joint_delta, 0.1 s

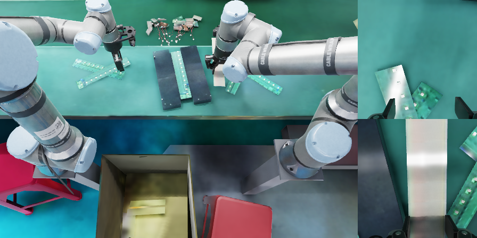R joints -34 -95 -124 -50 91 57, 359 -177 90, 0 2 -100, -2 -100 -2, 47. L joints -101 -98 -123 -49 90 62, 418 258 71, 0 0 -100, -96 -29 0, 77. Camera -240 -29 909, 42 2 -91, 1 -100 -2

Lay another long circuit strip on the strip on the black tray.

R563451575459495454460 L583492468540500436501
